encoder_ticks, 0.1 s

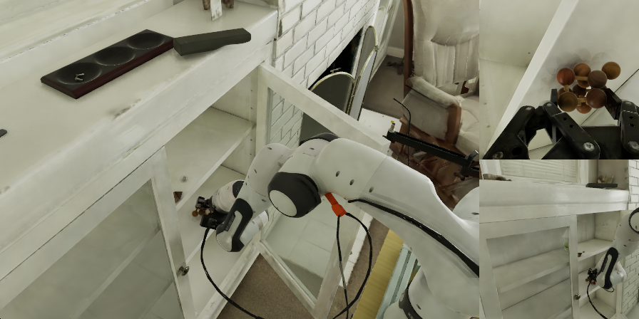R joints -7 83 -6 -80 4 200 52, 724 -167 44, 58 -19 -80, 74 53 41, 57. Camera 144 496 1088, 41 -62 -67, -83 -55 0
1969,2993,1980,1140,2091,4327,2642,57

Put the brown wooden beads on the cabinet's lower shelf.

1980,2999,1964,1145,2106,4334,2641,17
